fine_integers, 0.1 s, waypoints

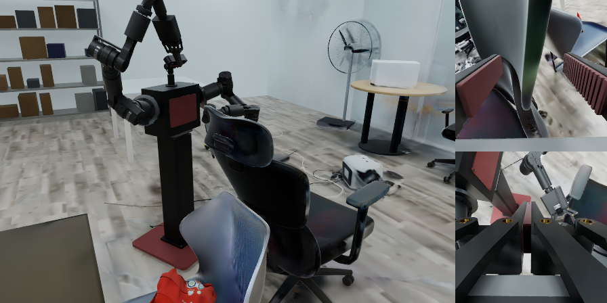R 259 -283 1239, -9 49 -86, 98 17 0, 0. L 448 -234 830, 64 -65 -41, -77 -55 -34, 70. Camera 1330 -1475 1393, -53 78 -34, 83 56 0
25907,-28311,123875,-17347,-20677,-4654,0,44834,-23418,82975,20545,-13601,15669,6964

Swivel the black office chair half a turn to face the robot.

25899,-28317,123863,-17367,-20770,-4604,0,44601,-23153,83094,20446,-13636,15710,6954
